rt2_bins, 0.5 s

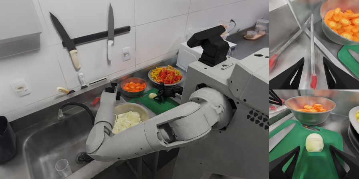R 559 -186 248, 79 35 -50, 41 -91 1, 89. L 720 120 275, 51 -44 -74, -65 -76 0, 54. Camera -194 569 1140, 64 -45 -62, -58 -81 -1

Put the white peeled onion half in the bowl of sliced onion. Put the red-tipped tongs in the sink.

0 136 133 119 128 128 128 3 124 117 113 125 133 123 99
